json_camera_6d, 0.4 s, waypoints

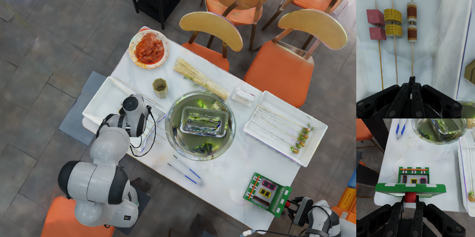R 526 412 1241, -37 -7 93, 44 -89 11, 27. L -181 0 1455, 6 18 98, 54 -83 12, 2. Camera 1475, 0 -14 -99
{"right": {"position": [0.526, 0.412, 1.241], "rotation": [-0.816, -0.453, -0.360, 0.443, -0.889, 0.113], "gripper": 0.027}, "left": {"position": [-0.181, 0.000, 1.455], "rotation": [-0.840, -0.523, 0.145, 0.540, -0.834, 0.117], "gripper": 0.002}}

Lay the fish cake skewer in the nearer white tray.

{"right": {"position": [0.508, 0.402, 1.243], "rotation": [-0.809, -0.462, -0.363, 0.452, -0.884, 0.118], "gripper": 0.026}, "left": {"position": [-0.181, -0.001, 1.454], "rotation": [-0.837, -0.527, 0.144, 0.544, -0.831, 0.120], "gripper": 0.016}}
